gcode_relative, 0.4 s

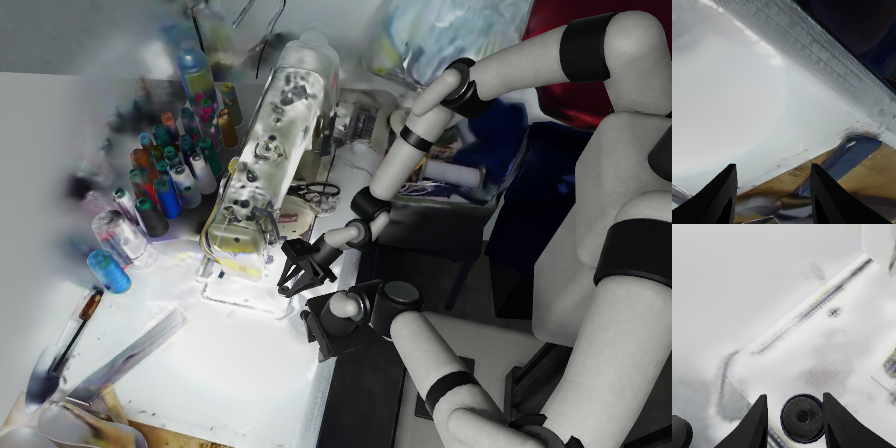R 498 45 22, 59 62 -51, 72 -69 0, 28. L 395 189 123, 30 24 -92, -63 78 0, 37. Camera 304 493 1005, 11 -53 -84, -98 -21 0

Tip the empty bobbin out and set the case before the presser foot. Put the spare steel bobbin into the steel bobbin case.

T1 G91 G1 X-1.2 Y0.3 Z0.1 A0.0 B0.0 C0.0 S25.9
T2 G91 G1 X0.0 Y0.0 Z0.0 A0.0 B0.0 C0.0 S36.9
